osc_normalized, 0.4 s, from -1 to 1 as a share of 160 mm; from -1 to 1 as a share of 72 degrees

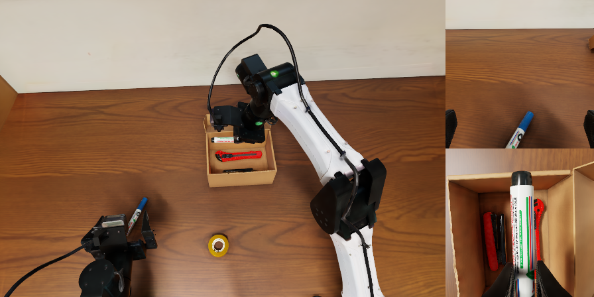R 432 -8 162, 5 34 -94, 100 0 5, 14. L 232 271 149, 96 11 -27, 9 -99 -8, 93. Camera 43 31 792, 50 0 -87, -4 -100 -2

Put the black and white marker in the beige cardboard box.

[-0.043, -0.017, -0.293, -0.004, 0.057, 0.020, 1.00, 0.000, 0.000, 0.000, 0.000, 0.000, 0.000, -0.99]
